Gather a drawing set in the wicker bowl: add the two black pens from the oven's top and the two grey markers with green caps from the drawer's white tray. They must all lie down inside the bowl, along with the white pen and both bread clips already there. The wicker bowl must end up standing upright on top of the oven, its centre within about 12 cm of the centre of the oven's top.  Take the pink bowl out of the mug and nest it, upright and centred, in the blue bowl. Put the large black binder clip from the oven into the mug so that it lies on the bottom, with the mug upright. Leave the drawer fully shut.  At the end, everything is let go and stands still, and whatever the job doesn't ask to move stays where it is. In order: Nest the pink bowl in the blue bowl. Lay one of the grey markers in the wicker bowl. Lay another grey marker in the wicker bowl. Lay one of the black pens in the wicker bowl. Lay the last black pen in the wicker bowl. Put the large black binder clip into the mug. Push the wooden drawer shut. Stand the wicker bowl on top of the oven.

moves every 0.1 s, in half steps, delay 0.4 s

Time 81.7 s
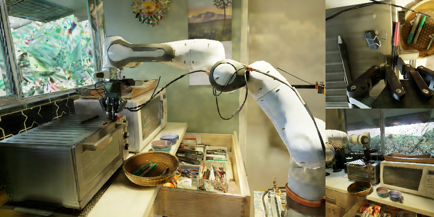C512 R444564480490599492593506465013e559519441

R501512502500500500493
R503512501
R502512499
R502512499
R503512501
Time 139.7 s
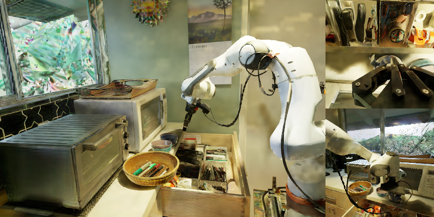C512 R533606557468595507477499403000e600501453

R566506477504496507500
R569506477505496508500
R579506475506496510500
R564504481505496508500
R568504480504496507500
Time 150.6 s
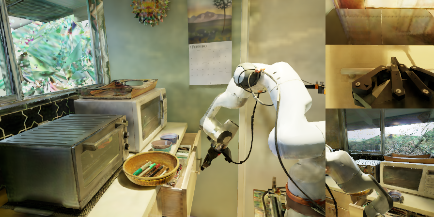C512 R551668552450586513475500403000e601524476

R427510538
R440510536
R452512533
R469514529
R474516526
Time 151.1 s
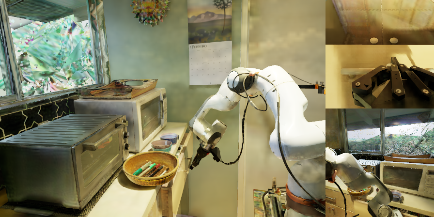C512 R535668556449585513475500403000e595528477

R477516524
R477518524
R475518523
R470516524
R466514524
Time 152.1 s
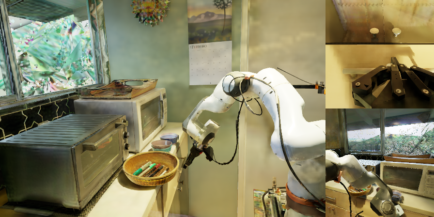C512 R528668559449585513475500403000e590531477

R476508518
R476508518
R476508518
R476506518
R478504517
R479502516
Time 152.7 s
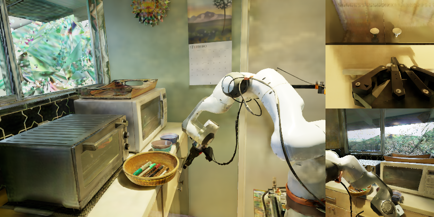C512 R528668559449585513475500403000e590532478

R479500516
R479500516
R480498513
R481498512
R480496510
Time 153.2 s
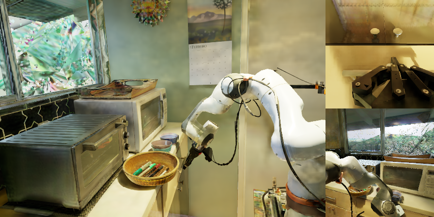C512 R527669560450585513475500403000e589533478

R482494509
R482494509
R482492509
R484492508
R509486496499498503540
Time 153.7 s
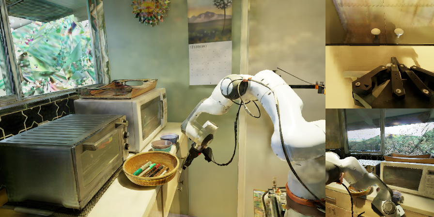C512 R527670560450586513475500403000e589534478

R537480483499500503540
R560474471498500504537
R561446444491514504528
R561422418483526504519
R545396395478536502510
R530378381475542502500
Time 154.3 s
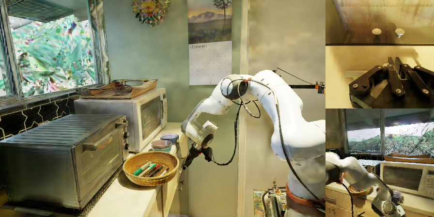C512 R528669561450585514474500404021e589532477

R528406399482532497500
R527406395482534497500
R531406392479538497500
R531398385476544496500
R532386380475548495500
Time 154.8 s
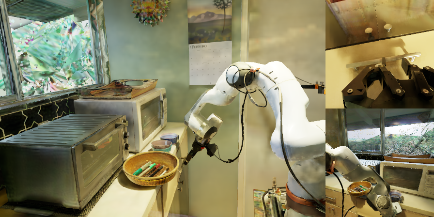C512 R530653551449585515456489411041e592518469

R533380374477548493500
R536380370477546493500
R538386366477548493500
R538392364475548495500
R537406362475548495500
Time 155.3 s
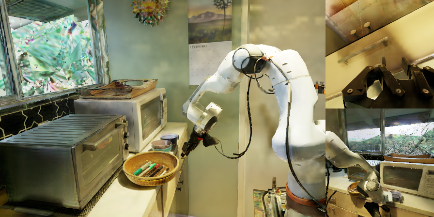C512 R526633536451586515436476428041e594502451

R536418360473548496500
R536436367475546497500
R534452376476542496500
R535470395481536496500
R532480398481536496500
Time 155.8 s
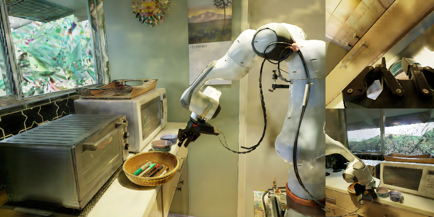C512 R522612516455588516418467454041e600490427

R528488399481536496500
R528494411482532495500
R527498409482532495500
R528502406482532495500
R529506408484532494500
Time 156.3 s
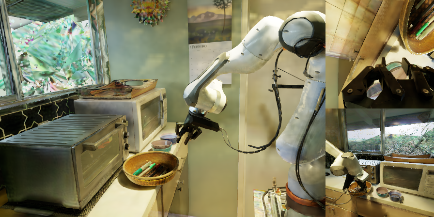C512 R520602497458589514410461480041e607486409

R527506404484532494500
R526508407487532494500
R527508416487528494500
R529510427490524495500
R528520444490522495500
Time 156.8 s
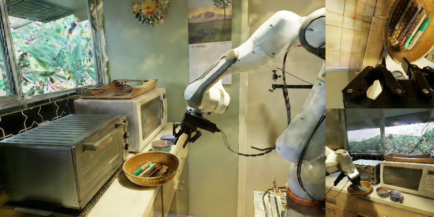C512 R516599481460591512409459501041e612487397

R526530459492518495500
R524536470492516495500
R521538477493512497500
R521536484493512497500
R520534487496510498500
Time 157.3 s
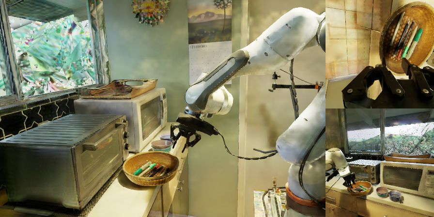C512 R514598468462592511410460516041e615489388

R519534488496510498500
R517536489496510498500
R516536492498510497500
R519532497499508498500
R520530501499506498500
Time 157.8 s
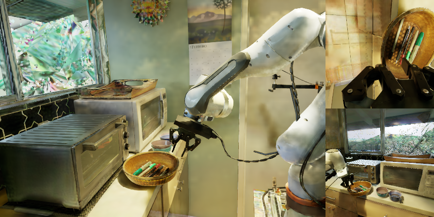C512 R514600463463592510410462522041e615489387

R525526505
R525526505
R525526505
R525526505
R520522506
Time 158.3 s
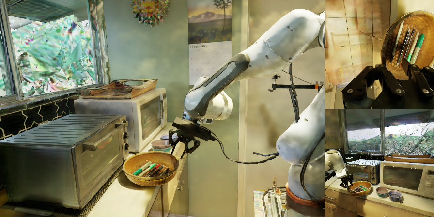C512 R513601462463592510411462524041e614489387

R515514505
R507506503
R502500503
R500498504
R500498504
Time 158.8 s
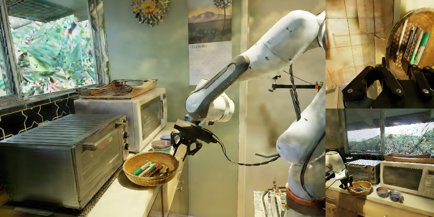C512 R515604462464593510411463527041e614489387

R500498504
hold
hold
hold
hold
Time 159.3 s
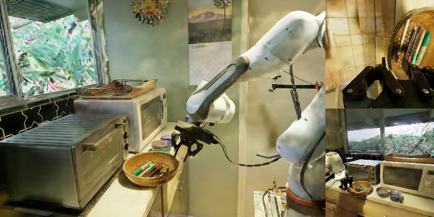C512 R516605462464593510411463526041e614489387

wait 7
R493522500
R486540500
R482554502
R485548503
R486546504
R484538505
R484530505
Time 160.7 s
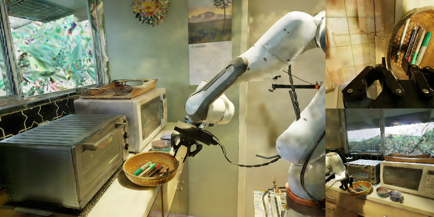C512 R515607462464593511411462526041e612488389

R484528505
R485526507
R487524506
R489520505
R489520505
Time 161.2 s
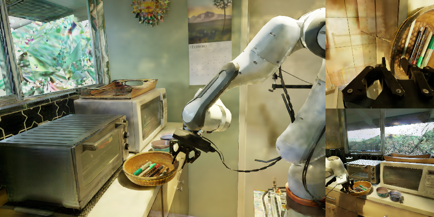C512 R513613462464593510411463526041e607487396

R489520505
R489520505
R491518504
R492514503
R494510502
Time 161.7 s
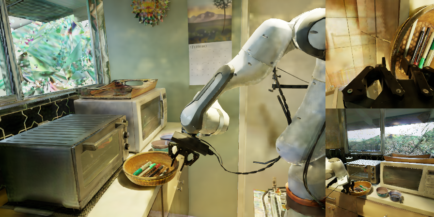C512 R512616463464593510411463526041e605487400

R495506503502500499460
R497506502503500501460
R497504502502500499463
R498504501500500500473
R500502500500500500482
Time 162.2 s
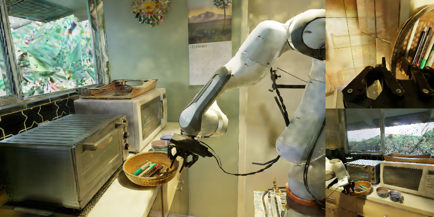C512 R511618463464593510411463526037e603487403

R500502500500500500491
R500500500500500500494
R500500500500500500494
R500500500500500500494
hold
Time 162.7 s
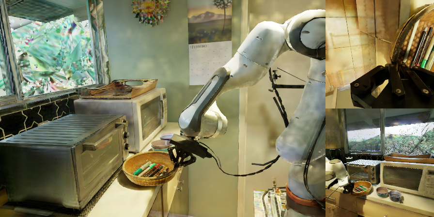C512 R511618463464593510411463526006e602487404

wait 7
R500486500
R500474500
R513446494
R525418487499500503494
R536392479
R547376473503502505494
R555374467505502504494
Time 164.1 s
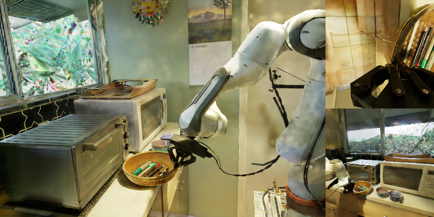C512 R511618464464593510411463525006e605487401

R561376466505504504494
R558376465505504504494
R555376467504504502494
R544372469504506502494
R537368469503506501494
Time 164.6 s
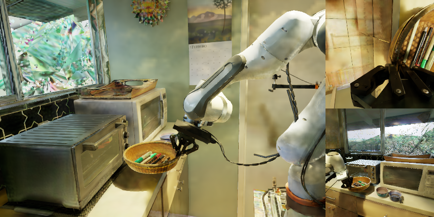C512 R515600461462592509411461524006e616490386

R524364470
R515360471
R508362476
R503364479
R489368483
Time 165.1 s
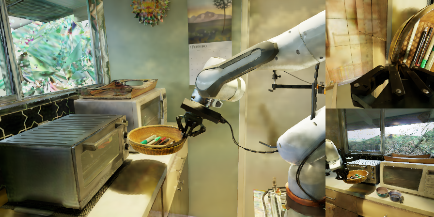C512 R520579457461591510412460524006e628497369

R476372485
R447388489
R425402491
R405434497497504495494
R395460499497502495494e432454560
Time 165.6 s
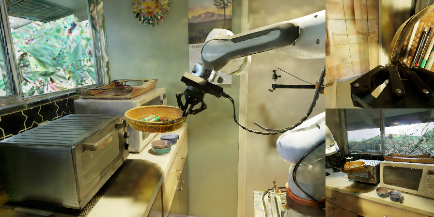C512 R519555454460591512412458523006e631501364

R406480501494502494494e437460557
R402490503495502496494
R397492507
R406492506
R401492504
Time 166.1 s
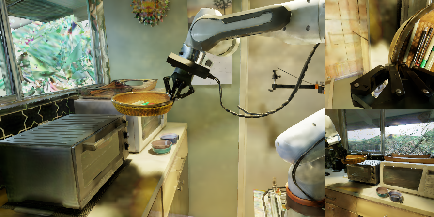C512 R505543453460591512412458524006e624497369

R398490504
R406490501
R401490502
R397490502
R403490501
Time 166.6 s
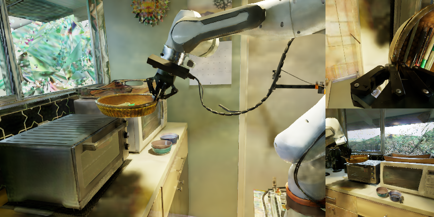C512 R490544455461591511412460524006e615491380

R398490501
R396488500
R402488499
R398486497
R394486497495502503494
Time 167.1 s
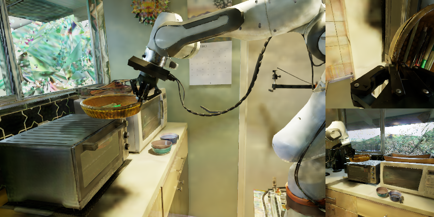C512 R474544456462592512412460524006e605489392

R401486494495502503494
R396484493492502505494
R391484494492500505494
R400482493492500505494
R399486487488500503494
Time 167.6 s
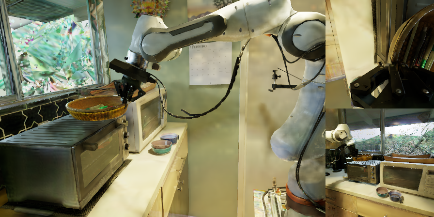C512 R459545458463592515411461524006e596489409

R398488485488500500494
R408486486491500501494
R418498486491502501494e421556544
R433506488493502500494
R447504489
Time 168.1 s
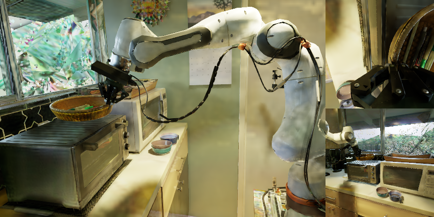C512 R442546461461591514412459524006e586495430

R465504487
R481500486
R491498487
R497492488
R499482487
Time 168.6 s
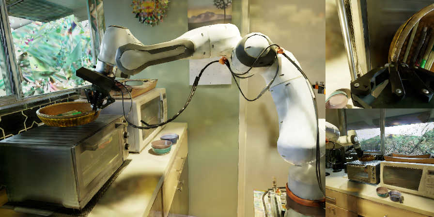C512 R429553461461591511412460524006e575503438

R500484486
R500490486
R500490486
R500494486
R500498486
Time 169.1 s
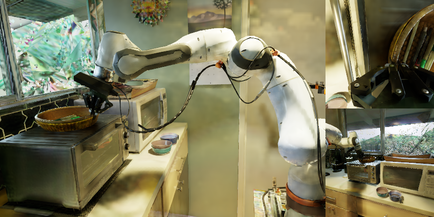C512 R428556461462592511412460525006e573505440

R502502484
R502504484
R504504483
R504504483
R506504484
R506504484
R506504484
